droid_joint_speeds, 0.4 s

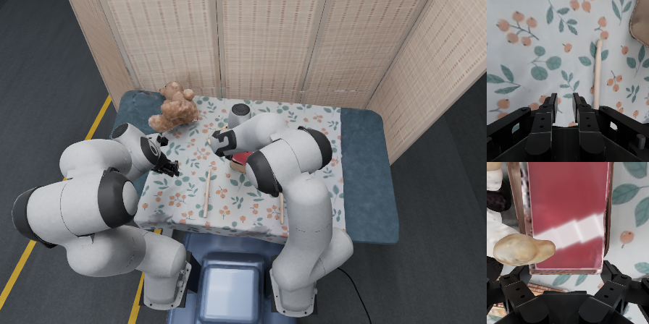R joints 31 26 -4 -123 12 153 86, 524 17 67, 4 9 -99, -91 41 0, 83. L joints -13 -12 25 -160 -25 143 -13, 360 266 137, 1 -34 -94, 0 -94 34, 20. Camera -153 -41 1196, 48 1 -88, 4 -100 1

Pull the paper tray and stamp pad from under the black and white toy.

[0.04, -0.08, 0.02, -0.12, -0.02, 0.05, 0.02, 0.50, 0.00, 0.00, 0.00, 0.00, 0.00, 0.00, 0.00, 0.76]
